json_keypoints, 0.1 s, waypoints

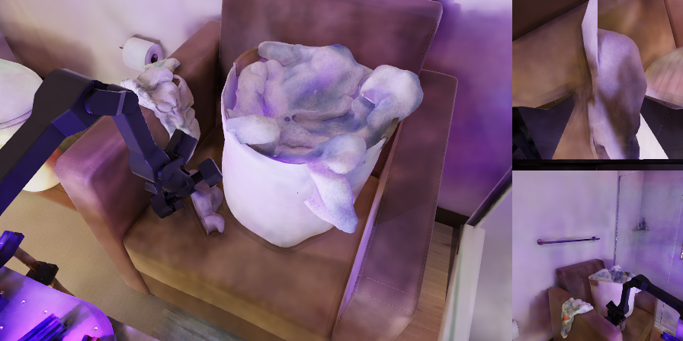R 459 -69 -272, 42 -12 -90, 66 -64 39, 86. Camera -29 -418 502, 61 23 -76, 35 -94 0
{"arm": {"points": [408.7, -55.2, -163.7, 424.3, -35.4, -292.4, 494.1, -103.4, -250.7]}}

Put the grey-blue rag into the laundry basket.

{"arm": {"points": [413.1, -56.1, -170.3, 427.7, -35.6, -299.1, 497.8, -103.9, -258.4]}}
